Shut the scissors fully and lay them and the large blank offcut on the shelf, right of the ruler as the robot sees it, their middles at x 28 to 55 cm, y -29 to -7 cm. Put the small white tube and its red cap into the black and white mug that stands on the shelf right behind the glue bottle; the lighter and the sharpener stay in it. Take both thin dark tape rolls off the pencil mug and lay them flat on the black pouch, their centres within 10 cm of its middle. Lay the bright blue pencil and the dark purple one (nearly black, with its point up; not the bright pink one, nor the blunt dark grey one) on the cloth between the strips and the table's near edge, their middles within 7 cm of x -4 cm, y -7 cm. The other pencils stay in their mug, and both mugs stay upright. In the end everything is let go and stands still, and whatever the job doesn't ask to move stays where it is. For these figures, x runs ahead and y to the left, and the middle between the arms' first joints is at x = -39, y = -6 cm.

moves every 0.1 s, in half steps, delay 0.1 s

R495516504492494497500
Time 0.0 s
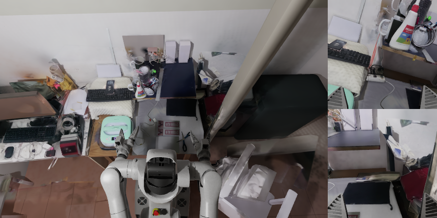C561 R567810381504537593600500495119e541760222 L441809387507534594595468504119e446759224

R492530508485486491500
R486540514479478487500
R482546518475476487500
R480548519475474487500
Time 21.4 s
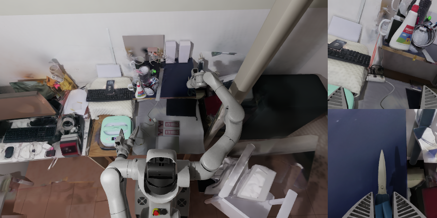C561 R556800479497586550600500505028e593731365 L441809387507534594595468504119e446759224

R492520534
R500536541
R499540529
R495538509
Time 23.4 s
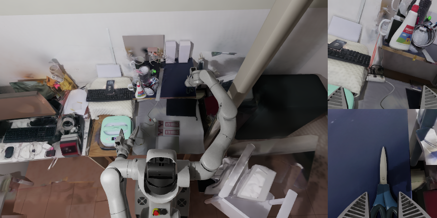C561 R554800478498587549600500504045e589731367 L441809387507534594595468504119e446759224

R503444471
R500466485
R498480496
R498490501
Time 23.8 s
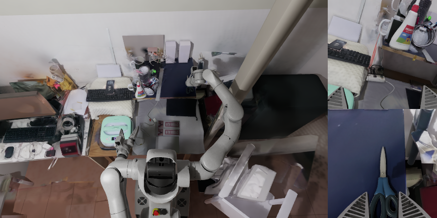C561 R555794475498587550600499504045e593728365 L441809387507534594595468504119e446759224

R498490501
R498490501
R496490502
R498494501
hold
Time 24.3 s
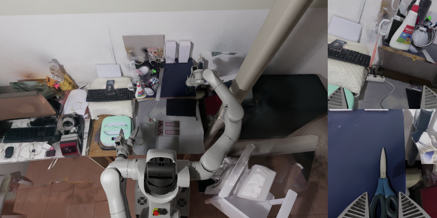C561 R555793475498587550600500505045e594728364 L441809387507534594595468504119e446759224

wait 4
R497504471500504500500
R493510442499506498500
R497514451
R501518450499506498500e539490469
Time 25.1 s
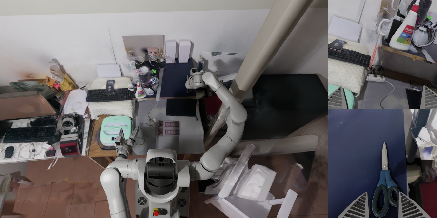C561 R553793467500587550600499503045e599728360 L441809387507534594595468504119e446759224

R499520435500508496500e545474462
R498504432503508497500
R498494458504506498500
R500498457501506497500e522450476
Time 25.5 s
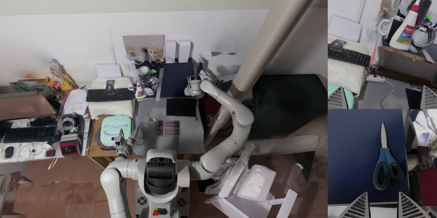C561 R553797455504587549600497498045e606723354 L441809387507534594595468504119e446759224

R496506443501508497500e521440472
R488496440504508498500
R489490463504504500500
R495502461502504499500
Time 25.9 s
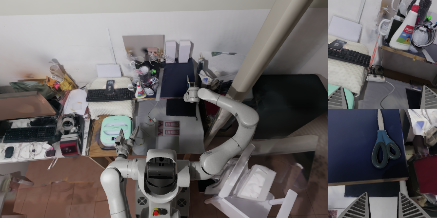C561 R551799444507587549600495494045e610714349 L441809387507534594595468504119e446759224

R498522442497504497500e506460482
R490522435497504497500e502456484
R487506464
R487518464498500501500
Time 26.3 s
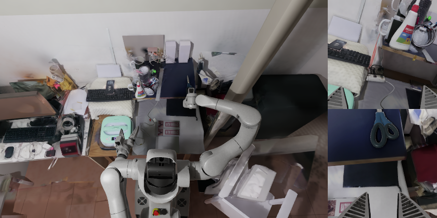C561 R550804433510588547599494492045e611709347 L441809387507534594595468504119e446759224

R492536449494502502500e501486493
R494548438492502501500e500484494
R490524465
R489532468494498502500
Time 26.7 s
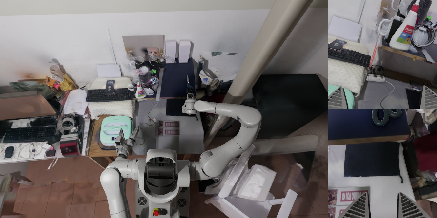C561 R549810423509590543599494491045e611707346 L441809387507534594595468504119e446759224

R490550459489498505500e493490505
R488564449486498503500e490488508
R490536472494498500500
R490540470493498503500
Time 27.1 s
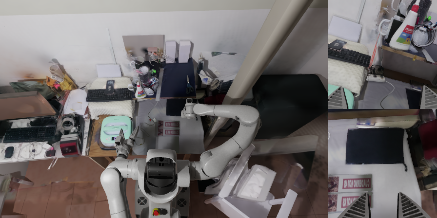C561 R547819416507592538600495493045e610706347 L441809387507534594595468504119e446759224

R490558459489498505500e489494511
R489568453486496503500e485492517
R491540473492496501500
R493544473492498501500
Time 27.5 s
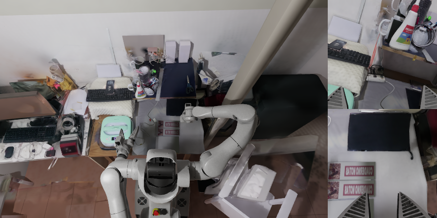C561 R544828409503595532600498496045e608706349 L441809387507534594595468504119e446759224

R491560458488500503500
R491570452486498503500e487516521
R495550467490498502500e485504517
R494548470491500499500
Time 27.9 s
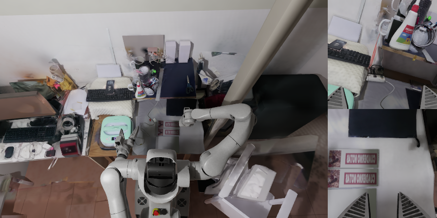C561 R542838402501597524600499497045e607709352 L441809387507534594595468504119e446759224

R491558463489500500500
R489570453486500502500
R493550466490500502500
R493550466492500501500
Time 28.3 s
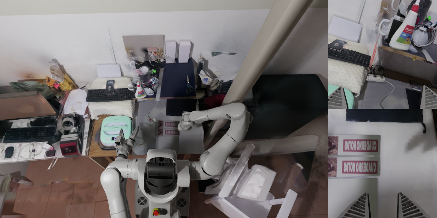C561 R541848396501598518600500497045e604713355 L441809387507534594595468504119e446759224

R488558462489500500500
R488568455487500501500
R491548467492500501500
R491548467491502499495
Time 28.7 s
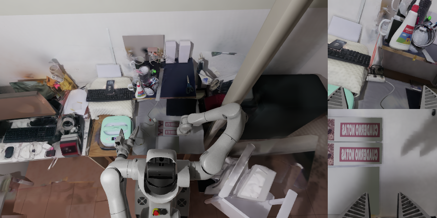C561 R539858389500599511600500498045e602719358 L441809387507534594595468504119e446759224

R491554467491502499495
R489556463489500500500e490548508
R491546467492500501500e495544504
R498534475494500500500
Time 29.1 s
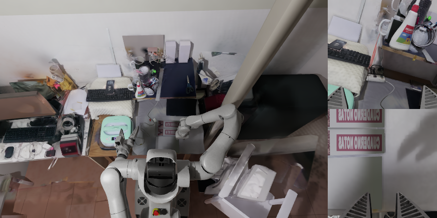C561 R536867384500600506600500497040e600725360 L441809387507534594595468504119e446759224

R499528481
R496524484496500500500
R494522485
R495520487
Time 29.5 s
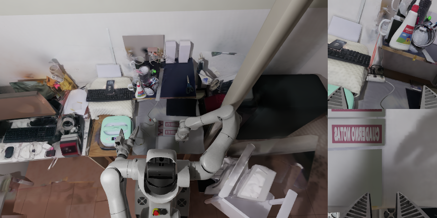C561 R536871381500600503600500497040e599729361 L441809387507534594595468504119e446759224

R497516486496500502500
R496514491
R498514490
R495514489497500499500
